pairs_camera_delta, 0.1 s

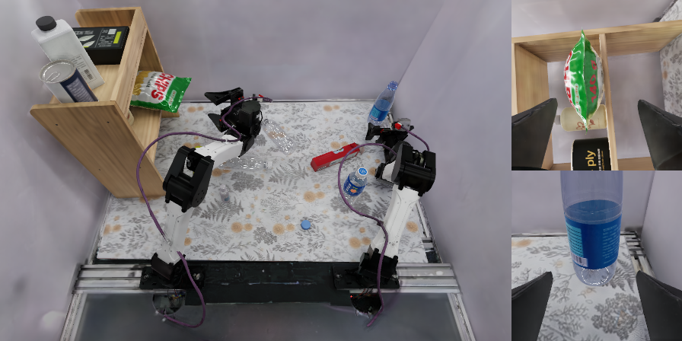R 509 -188 1144, 1 -93 37, 100 0 -2, 89. L -155 -230 993, -63 -63 45, -2 59 80, 90. Camera 961, -1 -51 -86

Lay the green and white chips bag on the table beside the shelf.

R: position x=+0 y=+0 z=+0 rotation rx=+0.0 ry=-0.1 rz=+0.0 grip=+1 | L: position x=-57 y=-35 z=-8 rotation rx=+4.1 ry=-12.2 rz=-8.7 grip=-1
